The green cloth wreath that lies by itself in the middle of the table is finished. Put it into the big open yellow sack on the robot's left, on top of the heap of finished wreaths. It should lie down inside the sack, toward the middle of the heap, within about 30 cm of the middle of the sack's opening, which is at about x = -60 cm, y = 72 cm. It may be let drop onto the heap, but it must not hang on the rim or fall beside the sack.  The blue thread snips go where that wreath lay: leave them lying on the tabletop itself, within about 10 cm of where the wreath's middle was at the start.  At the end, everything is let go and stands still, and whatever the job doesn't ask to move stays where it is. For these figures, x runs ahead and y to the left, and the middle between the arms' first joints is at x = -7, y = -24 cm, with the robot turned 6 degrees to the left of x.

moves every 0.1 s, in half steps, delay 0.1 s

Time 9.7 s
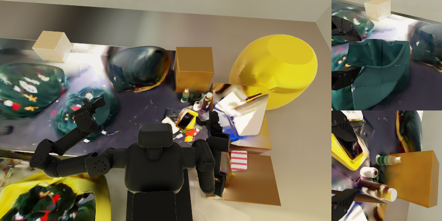C563 R573781386478559578596498528108e570767259 L366757388462572559539570440061e356716280

L436498468504486502490
L436496464504486502490
L436496462504484504490e509502454
L440496463502486504490e508498458
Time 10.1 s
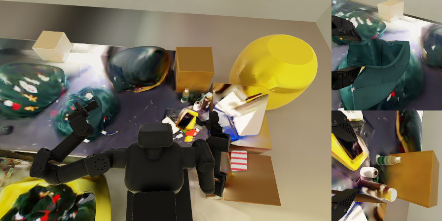C563 R573781386478559578596498528108e570767259 L353758380455570555544571446061e358719271

L440498459502486502490
L438498457504484502490
L440498459504484502490
L442498457502484502490
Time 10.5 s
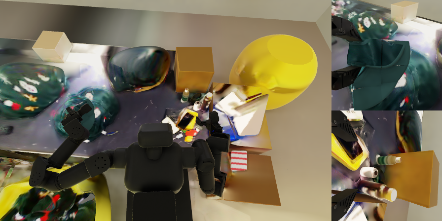C563 R573781386478559578596498528108e570767259 L340759370448569550549572452061e361720261

L443496453502484504490
L444498453502484504490
L447500451504484502490
L449500449504484500490
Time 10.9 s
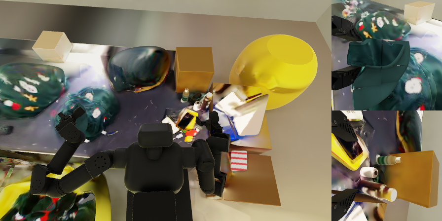C563 R573781386478559578596498528108e570767259 L330760362442568545553573457061e363721255

L449500447502484500490
L451498447502484502490
L453500445504484502490
L453500445504484502490
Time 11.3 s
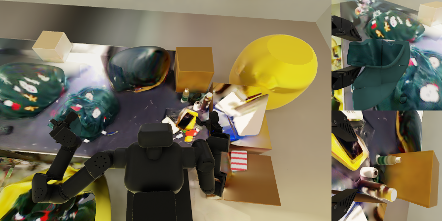C563 R573781386478559578596498528108e570767259 L320762350437568538557574464061e368723247

L455502443502484500490
L457502444502484500490
L457502442504484500490
L459504442504484500490
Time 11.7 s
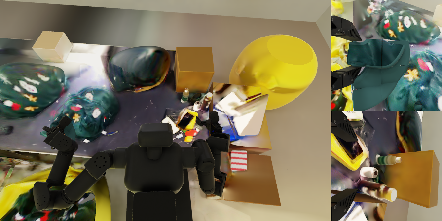C563 R573781386478559578596498528108e570767259 L312764338433567531561574471061e372725241

L459504440502482500490e519498475
L461504442502484502490e519496477
L461504438502484502490
L463508436502484500490
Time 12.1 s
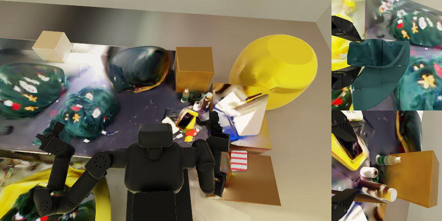C563 R573781386478559578596498528108e570767259 L303766324430567523564574480061e377726236

L463506438504484500490
L465506438504484500490
L465508438504484500490
L467508438504486502490
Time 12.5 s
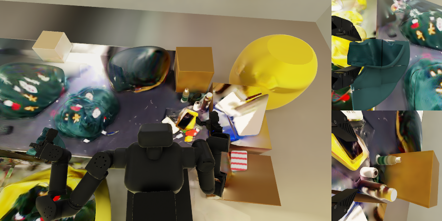C563 R573781386478559578596498528108e570767259 L297769313428567517566574487061e382727232

L469510436504484502490
L472512434502484500490e519498485
L471510436502484500490e517496485
L470508432502484502490
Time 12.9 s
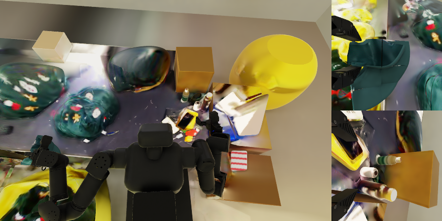C563 R573781386478559578596498528108e570767259 L291772300426567510567574495061e386729229

L474512434504486500490
L476514435504486500490
L476512433504484502490
L478514435504486502490
